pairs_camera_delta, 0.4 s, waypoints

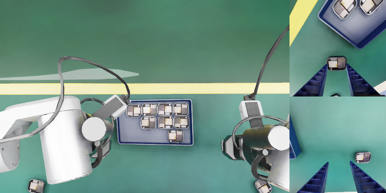R 244 133 642, 1 11 99, 100 -2 -1, 51. L -130 102 645, 1 12 99, 69 72 -9, 44. Camera 709, -1 -11 -99

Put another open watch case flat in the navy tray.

R: position x=+39 y=+7 z=+2 rotation rx=+0.0 ry=+0.1 rz=+1.5 grip=+1 | L: position x=+46 y=-13 z=+4 rotation rx=+0.1 ry=-1.9 rz=-17.4 grip=-11
